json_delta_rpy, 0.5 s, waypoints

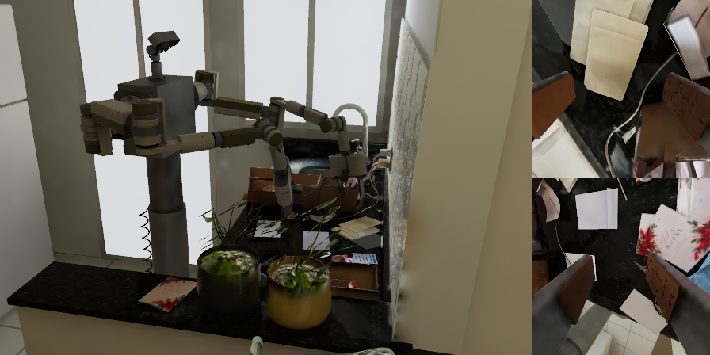R 583 -166 210, 3 40 -91, 28 -88 -38, 49. L 729 237 125, 23 -9 -97, -92 31 -24, 84. Camera 1034 -1614 872, -32 88 -34, 94 34 0

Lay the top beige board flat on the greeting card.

{"right": {"position": {"x": 0.0, "y": 0.0, "z": -0.2}, "grip": 0.60}, "left": {"position": {"x": 10.9, "y": -10.7, "z": -55.1}, "rotation": {"roll": 5.2, "pitch": -1.8, "yaw": -14.7}}}
